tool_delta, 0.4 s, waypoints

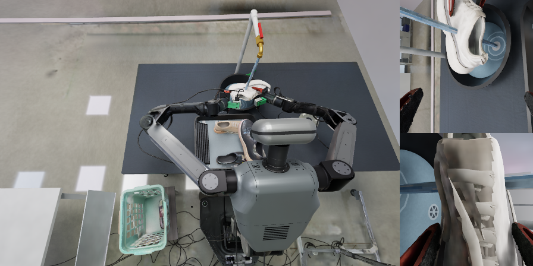R 352 977 658, -71 34 61, -14 -93 35, 60. L 163 866 529, 48 64 60, -2 69 -72, 91. Camera 1166, 0 93 36, 100 0 0

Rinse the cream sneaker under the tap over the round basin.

R505507498511504533460 L500500500500500500501
